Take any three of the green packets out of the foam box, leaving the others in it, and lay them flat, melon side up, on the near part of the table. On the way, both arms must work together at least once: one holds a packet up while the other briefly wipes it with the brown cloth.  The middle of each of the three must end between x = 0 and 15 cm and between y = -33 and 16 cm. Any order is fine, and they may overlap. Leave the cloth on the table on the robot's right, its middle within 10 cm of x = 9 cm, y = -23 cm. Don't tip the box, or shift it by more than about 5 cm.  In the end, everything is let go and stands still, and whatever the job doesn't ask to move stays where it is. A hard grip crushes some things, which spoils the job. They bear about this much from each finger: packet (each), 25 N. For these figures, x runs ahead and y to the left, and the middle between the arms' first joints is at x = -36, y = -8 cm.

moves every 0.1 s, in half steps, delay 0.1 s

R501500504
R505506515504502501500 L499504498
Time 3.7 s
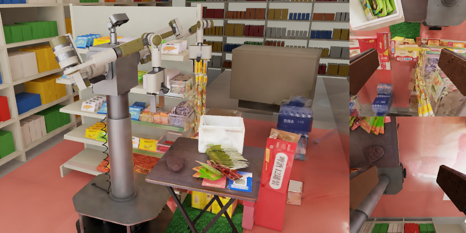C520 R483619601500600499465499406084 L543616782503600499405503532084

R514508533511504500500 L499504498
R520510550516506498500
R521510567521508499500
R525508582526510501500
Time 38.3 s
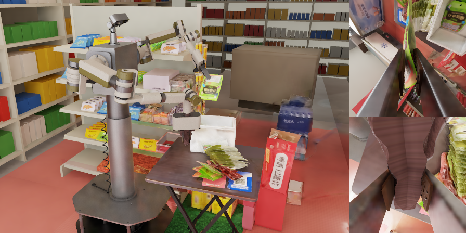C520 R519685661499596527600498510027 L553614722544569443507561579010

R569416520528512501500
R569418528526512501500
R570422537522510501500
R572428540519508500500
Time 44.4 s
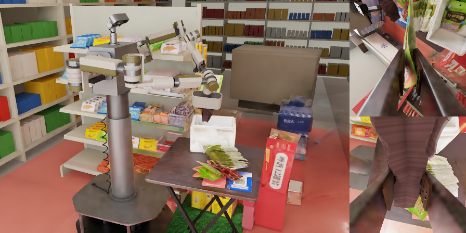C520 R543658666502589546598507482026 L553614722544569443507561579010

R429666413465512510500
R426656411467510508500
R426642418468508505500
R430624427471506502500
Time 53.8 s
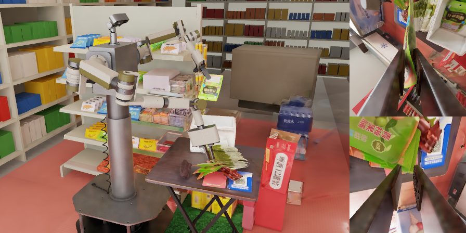C520 R550696622532594489589467469015 L553614722544569443507561579010

R502504499
R502506499
R502506499
R502504499
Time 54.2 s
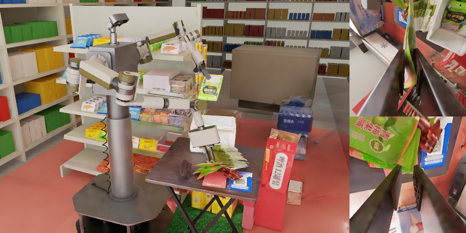C520 R551697622532594489589467469015 L553614722544569443507561579010

R502504499
R502504499
R502504499499500498500
R501506497
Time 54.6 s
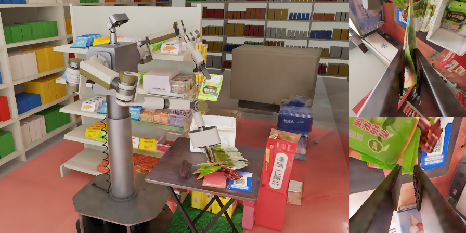C520 R551698622532594489589466469015 L553614722544569443507561579010

R499506498
R500504500
R502504499
R502506499
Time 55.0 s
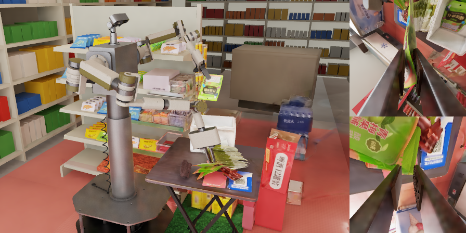C520 R551699622532594488589466469015 L553614722544569443507561579010

R501506497
R502504499
R502504499
R502504499
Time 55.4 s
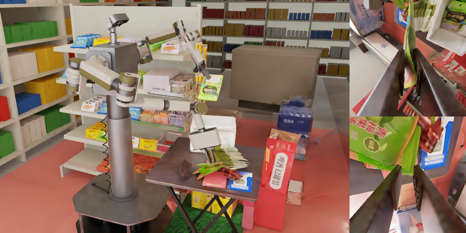C520 R552700622532594488589466469015 L553614722544569443507561579010

R501506497
R502506499
R500504500
R500504500
